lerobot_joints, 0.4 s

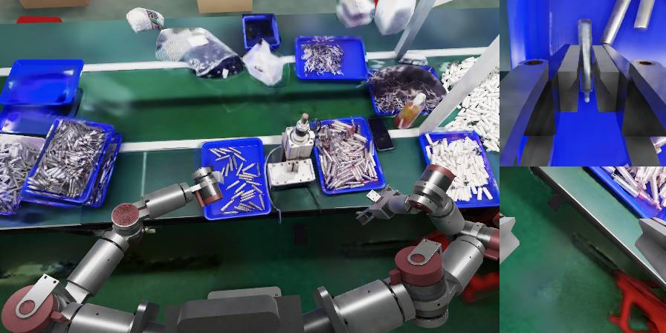R joints 136 -27 -87 -122 84 129 12, 319 -462 203, 31 2 -95, 62 -76 18, 82. L joints 14 102 5 -35 -69 65 -71, 517 74 32, 31 -4 -95, 1 -100 5, 9. Camera -16 -35 1322, 42 -3 -91, -8 -100 -1
{"right_j1.pos": 135.9, "right_j2.pos": -27.5, "right_j3.pos": -86.8, "right_j4.pos": -121.8, "right_j5.pos": 84.2, "right_j6.pos": 129.3, "right_j7.pos": 11.8, "right_grip.pos": 99, "left_j1.pos": 14.2, "left_j2.pos": 102.2, "left_j3.pos": 4.9, "left_j4.pos": -35.0, "left_j5.pos": -68.7, "left_j6.pos": 64.7, "left_j7.pos": -71.2, "left_grip.pos": 11}

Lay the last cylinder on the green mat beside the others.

{"right_j1.pos": 135.9, "right_j2.pos": -27.5, "right_j3.pos": -86.8, "right_j4.pos": -121.8, "right_j5.pos": 84.2, "right_j6.pos": 129.3, "right_j7.pos": 11.8, "right_grip.pos": 99, "left_j1.pos": 12.8, "left_j2.pos": 98.5, "left_j3.pos": 3.7, "left_j4.pos": -42.2, "left_j5.pos": -66.9, "left_j6.pos": 66.9, "left_j7.pos": -74.3, "left_grip.pos": 0}
